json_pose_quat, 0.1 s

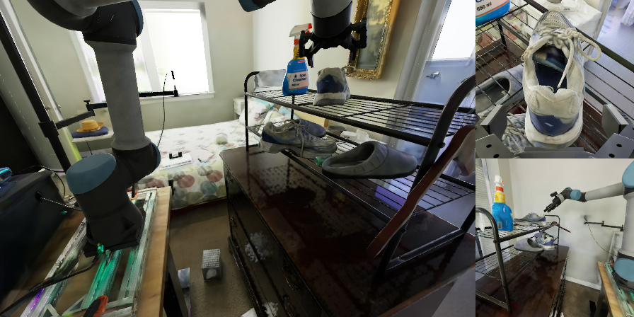R 665 -64 440, 53 52 -67, 73 -68 6, 85. Camera 274 -548 439, 21 88 -43, 96 -26 -6
{"arm": {"position": [0.665, -0.064, 0.440], "rotation": [0.137, -0.831, -0.379, -0.384], "gripper": 0.085}}

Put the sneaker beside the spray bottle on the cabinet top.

{"arm": {"position": [0.672, -0.056, 0.428], "rotation": [0.137, -0.831, -0.388, -0.376]}}
